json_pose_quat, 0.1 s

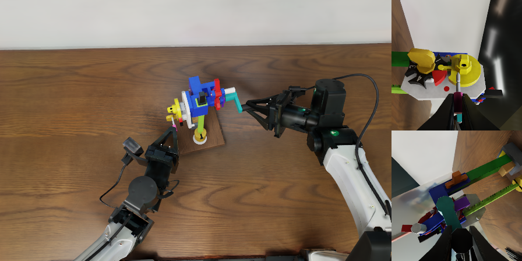R 389 -108 249, 46 82 -35, -47 -11 -87, 16. L 329 91 239, 95 -30 -1, 1 1 100, 8. Camera 50 42 932, 38 -1 -93, -3 -100 0
{"right": {"position": [0.389, -0.108, 0.249], "rotation": [0.569, -0.742, 0.351, -0.042], "gripper": 0.016}, "left": {"position": [0.329, 0.091, 0.239], "rotation": [0.570, 0.569, 0.426, 0.413], "gripper": 0.008}}

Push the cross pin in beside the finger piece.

{"right": {"position": [0.388, -0.106, 0.248], "rotation": [0.569, -0.744, 0.349, -0.040], "gripper": 0.000}, "left": {"position": [0.328, 0.090, 0.243], "rotation": [0.575, 0.567, 0.420, 0.413], "gripper": 0.000}}
